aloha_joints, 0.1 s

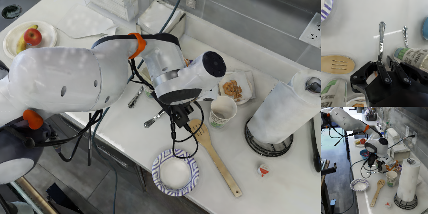R joints -21 33 3 -98 19 122 -23, 625 -142 50, -3 32 -95, 13 94 31, 25. Camera 269 -390 862, 35 30 -89, 64 -77 0
[-0.364, 0.570, 0.049, -1.704, 0.337, 2.128, -0.406, 0.28]

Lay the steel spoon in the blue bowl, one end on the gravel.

[-0.357, 0.617, 0.059, -1.702, 0.342, 2.186, -0.403, 0.28]
